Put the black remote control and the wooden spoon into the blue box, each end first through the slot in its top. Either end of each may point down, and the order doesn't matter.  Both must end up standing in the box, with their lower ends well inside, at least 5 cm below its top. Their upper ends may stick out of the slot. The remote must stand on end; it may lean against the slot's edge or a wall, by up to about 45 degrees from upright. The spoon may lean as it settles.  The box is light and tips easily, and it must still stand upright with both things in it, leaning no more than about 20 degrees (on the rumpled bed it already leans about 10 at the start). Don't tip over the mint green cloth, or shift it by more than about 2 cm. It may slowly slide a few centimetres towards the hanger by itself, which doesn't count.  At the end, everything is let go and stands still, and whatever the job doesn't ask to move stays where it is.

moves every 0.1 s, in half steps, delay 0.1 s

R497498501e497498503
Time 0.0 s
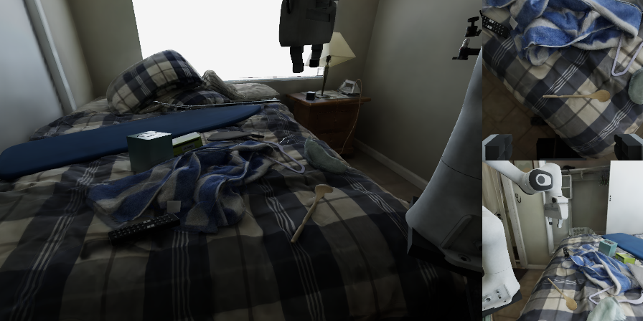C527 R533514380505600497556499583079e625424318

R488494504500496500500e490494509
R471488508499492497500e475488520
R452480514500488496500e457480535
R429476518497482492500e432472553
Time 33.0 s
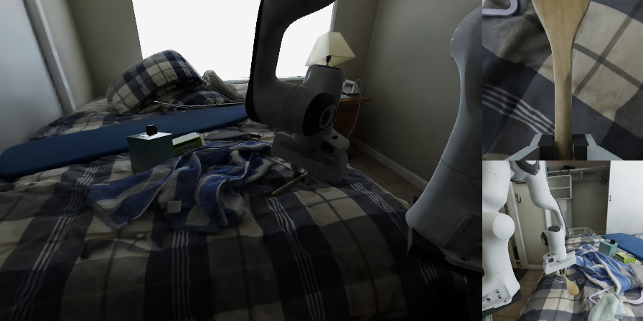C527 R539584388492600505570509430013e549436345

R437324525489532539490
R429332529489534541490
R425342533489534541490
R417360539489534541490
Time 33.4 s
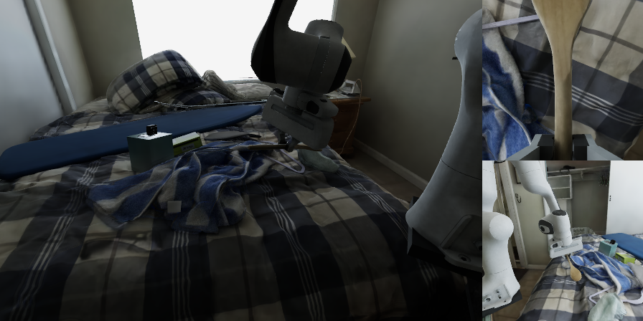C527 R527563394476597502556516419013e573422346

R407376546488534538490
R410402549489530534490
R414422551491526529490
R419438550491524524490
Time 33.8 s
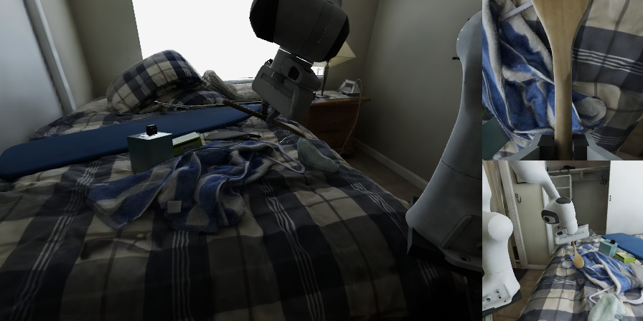C527 R513546400458591502538520410013e586419346

R439456541494518517490
R436466544494516515490
R432470549494518517490
R421470555495520519490
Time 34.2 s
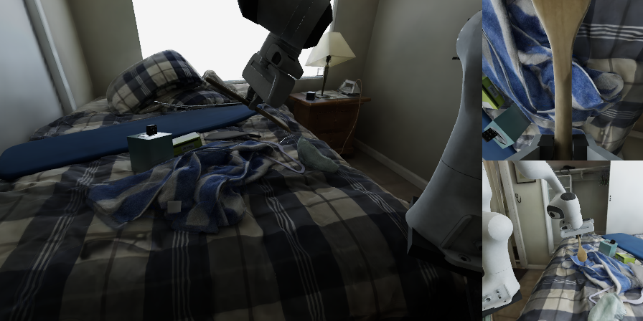C527 R503539405450586503527519406013e584419346

R434476550496516516490
R431480553499516515490
R426482553498516516490
R416480558497518518490
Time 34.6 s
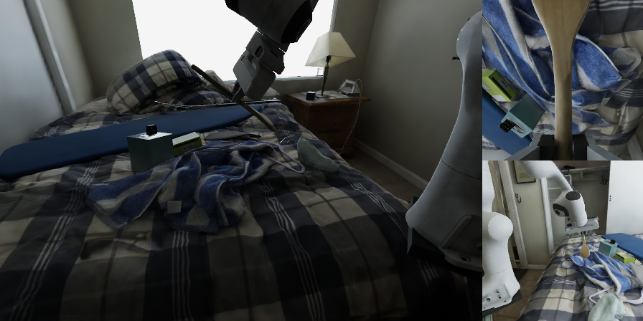C527 R493536411443582505516517403013e578421347

R429482550499514515490
R428486554501514515490
R425488555500516517490
R417486560499518519490
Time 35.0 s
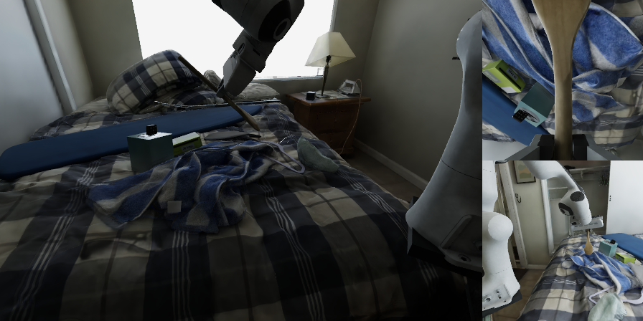C527 R482534417437577508506515401013e570424348

R431488553499514515490
R427488558498514516490
R423488561497516518490
R417486567497520520490
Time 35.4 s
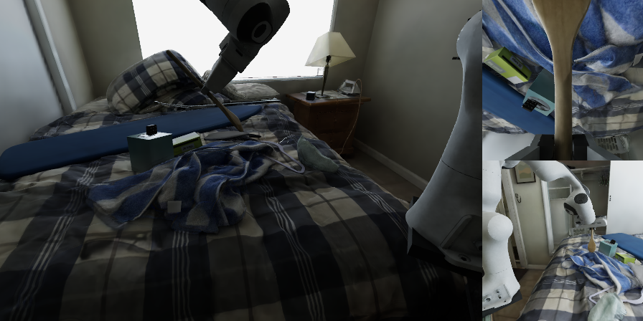C527 R471532422431572511497513401013e562428350

R431488557499516515490
R428488558499516515490
R423488561497518518490
R417484567494522521490
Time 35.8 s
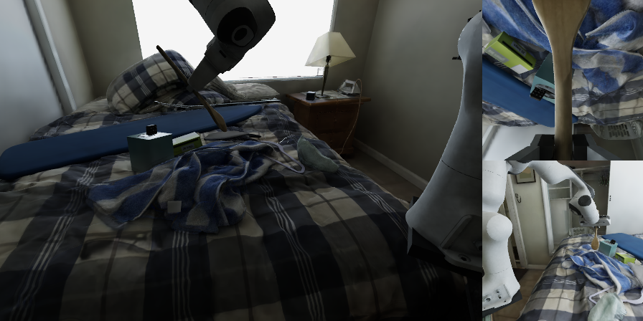C527 R460532428426566515488510401013e554432352

R430486559495518518490
R429486563496520516490
R424486565495522518490
R416482568495524519490
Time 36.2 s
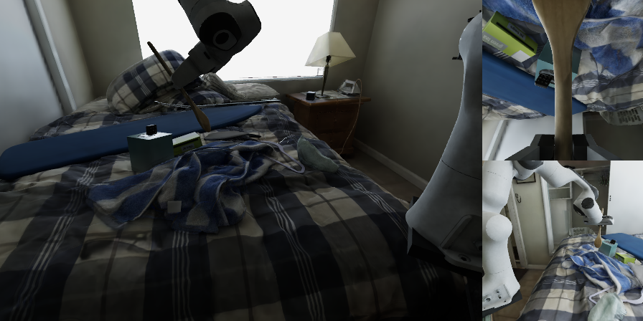C527 R450531434422560520480506402013e548438354

R431484562496520516490
R430486565496522516490
R427484568495524518490
R418482574495526519490
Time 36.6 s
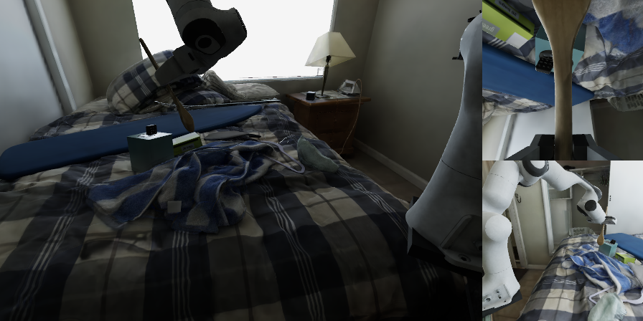C527 R439530439419553524472500404013e541445356

R432484566496524516490
R429486569496524516490
R425484572495526518490
R421482577495526518490
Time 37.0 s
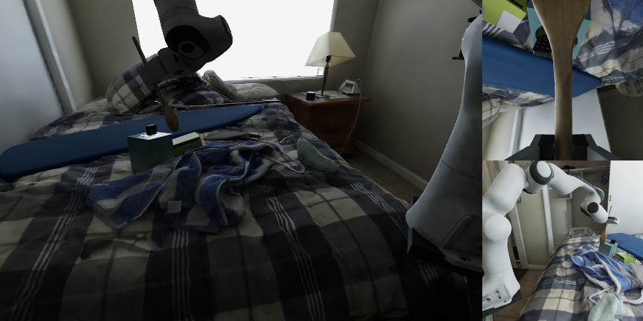C527 R428530445417547529465495407013e535454359

R432482570498524516490
R440486567499520513490
R450488562500518511490
R456486560500514506490
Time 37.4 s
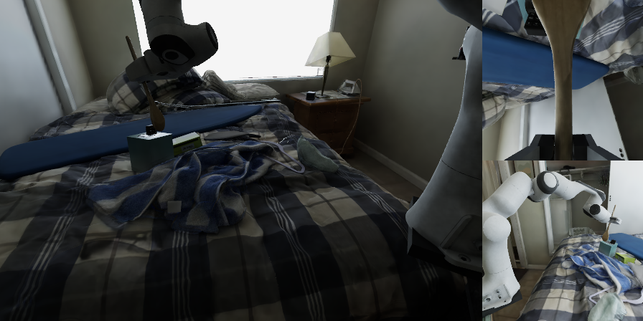C527 R418530450416543534458490410013e530465362

R463484557502512505490
R471480553502510505490
R478478552502510505490
R483476549503510503490
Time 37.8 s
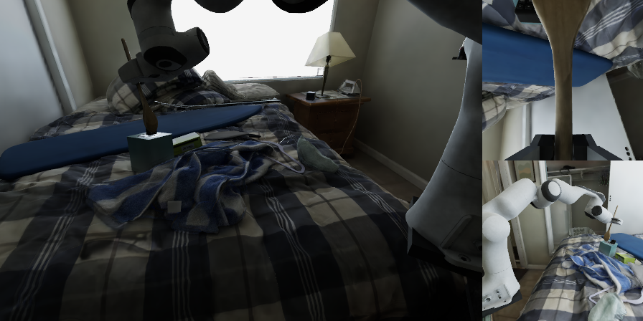C527 R412532453416542535457487411013e527474365

R487476546503510503490
R487474544505510504490
R487474544505510504490
R492474542505510504490
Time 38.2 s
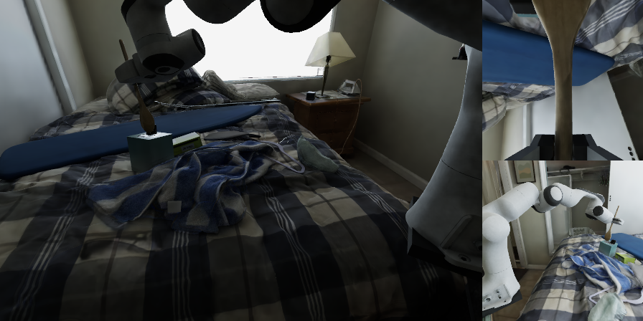C527 R409532455416542535456487411013e526480366

R498472538505510504490
R505472536506508502490
R507468537506508502490
R510468536506508502490
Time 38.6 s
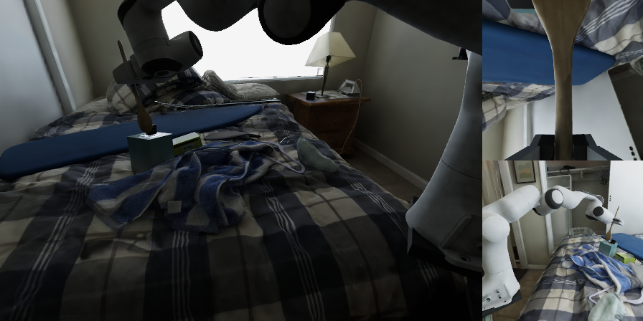C527 R407533455416541536456486411013e525483367

R510468536506508502490
R508474529504506501490
R505484519
R502494507
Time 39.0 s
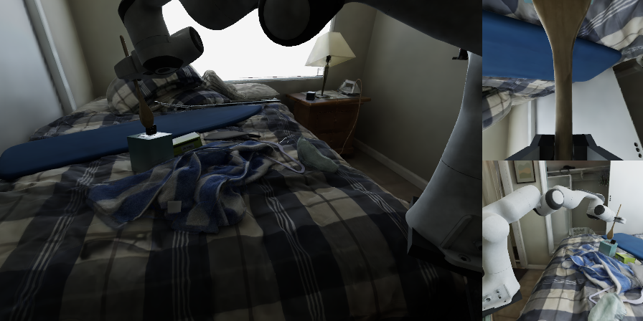C527 R408529459417540539453488413013e526484368

hold
R498504495
R500504496
R500502496
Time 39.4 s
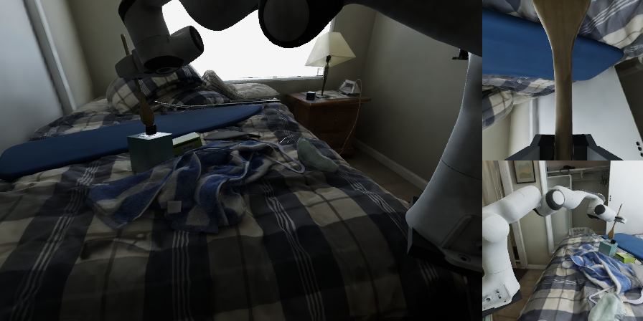C527 R408529460417540540453488413013e526485369

hold
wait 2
R507526494
R511556487
R513560488498500499490
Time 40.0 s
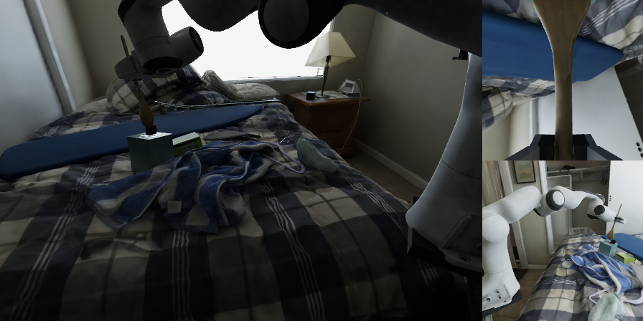C527 R408530459417540540452488413013e526485369

R518576486
R523580485
R523572485
R522574483
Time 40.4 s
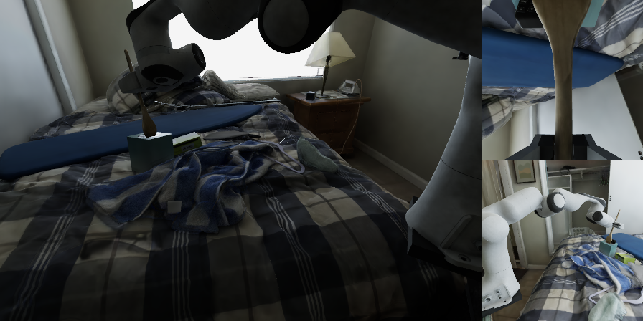C527 R410541457418541540452487413013e525487369

R520570482
R517564483
R511546487
R511536489
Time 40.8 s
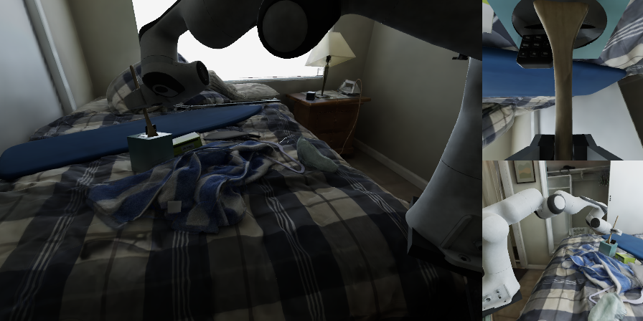C527 R413553454418542540451487414013e525489369

R508528490
R509526493
R509524493
R508520495
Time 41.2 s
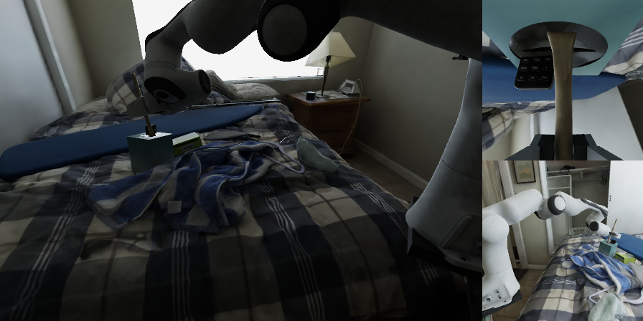C527 R414558453418542540451487414013e525490369

R507516494
R507514494
R507514494
R506512496
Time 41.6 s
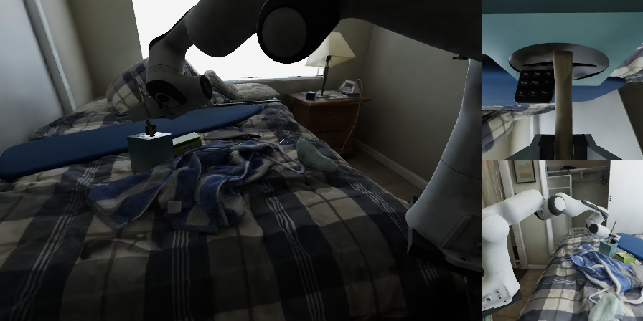C527 R415561452418542540451486414013e525491369

R505508498
hold
hold
R502496501
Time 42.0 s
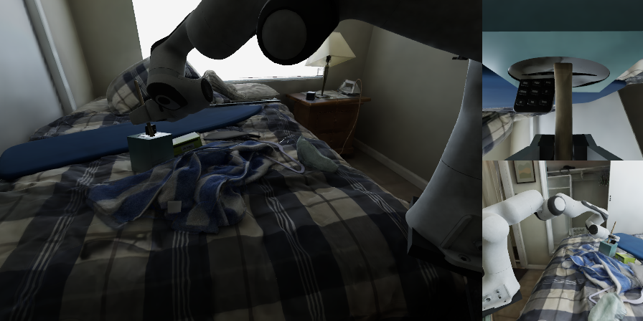C527 R415563452418542539451487414013e525491369

R502494501
R502496501
R503496499
R503496499
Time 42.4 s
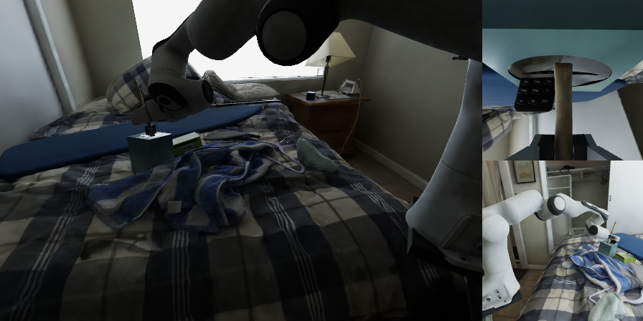C527 R415563452417540539452487413013e525491368

R503494499
R503494499
R503494499
R501496498
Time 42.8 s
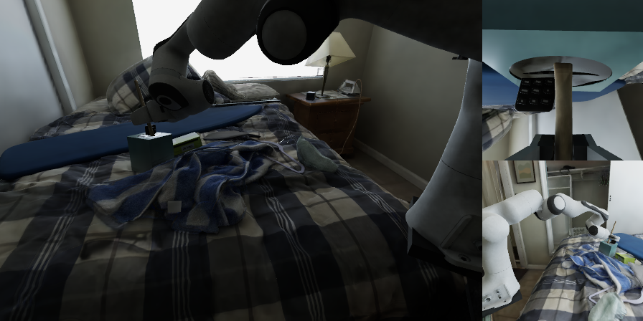C527 R415563452417540539453487413013e525491368

hold
hold
hold
hold
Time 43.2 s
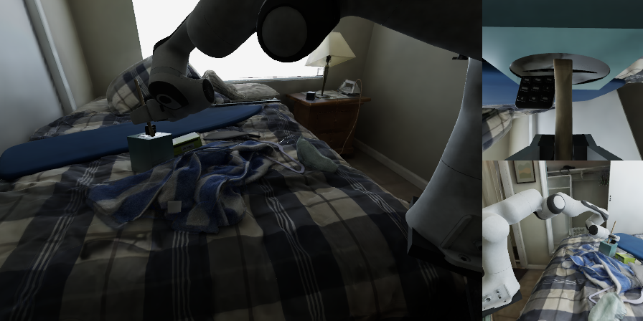C527 R415562452417540539452487413013e525490368

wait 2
R503500499499500502540
R503500497499500502540
R523490491498500495540
R539480483494500487539
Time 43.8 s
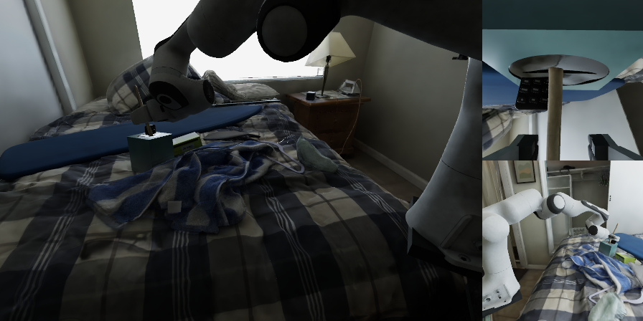C527 R416563451417540539452487413047e525488368

R558454473491500479522
R572430463487498472512
R575404460482500468500
R562414468484502475500
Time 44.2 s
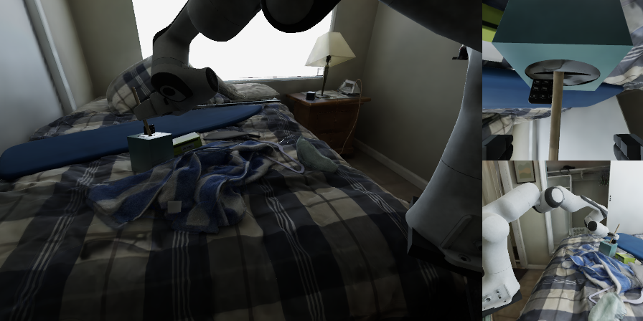C527 R422557449421549538452489413079e527478367

R555416474483502476500
R546432479486502480500
R535460486489502483500
R524480492493502491500
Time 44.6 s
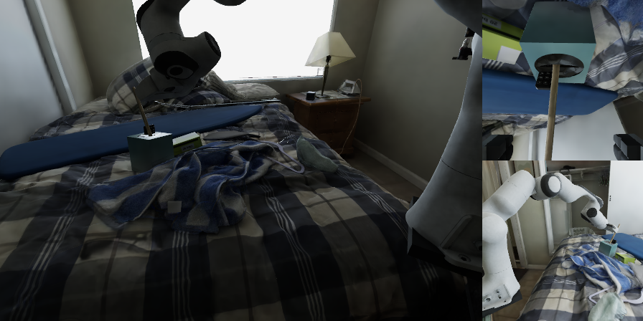C527 R428545445427559534451489413079e532464367

R519496496496504494500
R512502502
R508502507
R505498508
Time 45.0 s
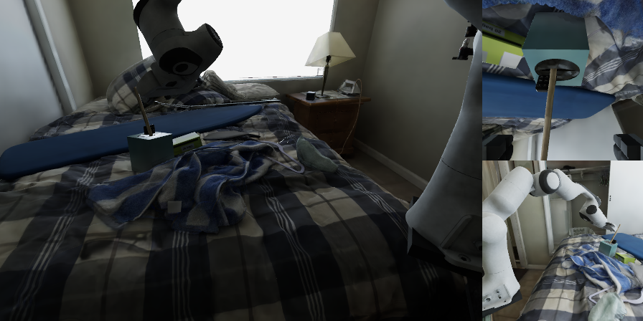C527 R430543444428562532451489413079e534460367

R503496508
R502496505
hold
hold
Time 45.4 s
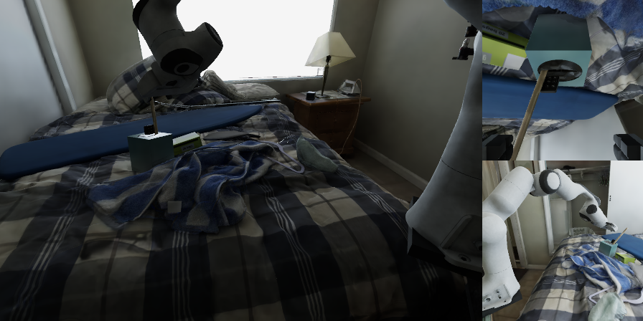C527 R431543445430563533450489414079e535460367

hold
hold
hold
hold
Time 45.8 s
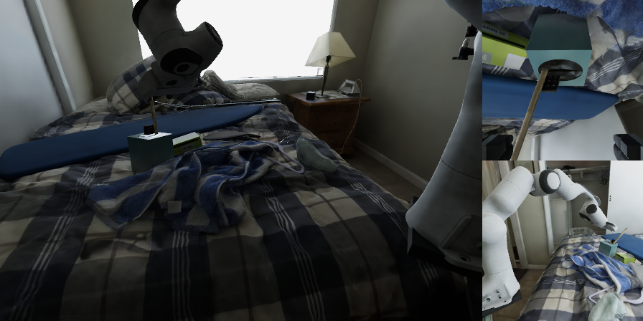C527 R431543445430563533450489414079e535460367

hold
hold
hold
hold
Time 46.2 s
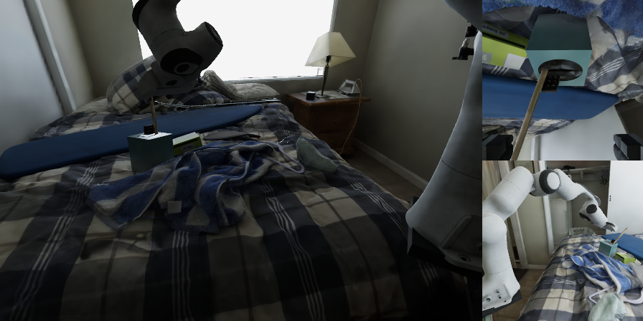C527 R431543445430563533450489414079e535460367

hold
hold
hold
hold
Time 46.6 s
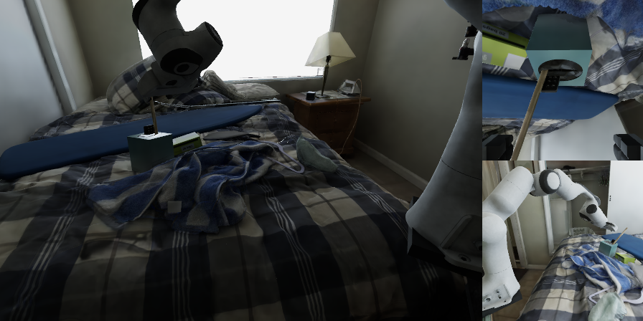C527 R431543445430563533450489414079e535460367

done
